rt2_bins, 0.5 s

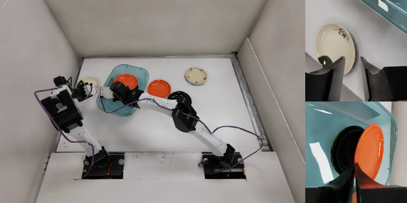R 388 232 97, 64 49 -59, 71 -9 70, 4. L 398 450 62, 59 -43 -68, -81 -34 -49, 28. Camera -167 45 906, 51 1 -86, 0 -100 -1

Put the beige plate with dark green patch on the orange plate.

0 124 130 117 133 141 133 255 128 128 128 128 128 128 173
